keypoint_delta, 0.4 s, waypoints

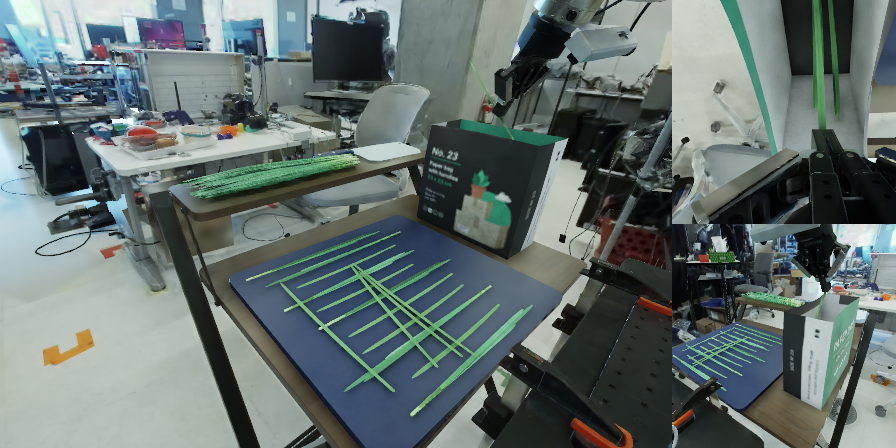R 327 89 682, -11 91 41, -85 13 -52, 5. Camera 361, 2 46 89, 100 -4 0

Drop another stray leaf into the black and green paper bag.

R505503500492501498500499502
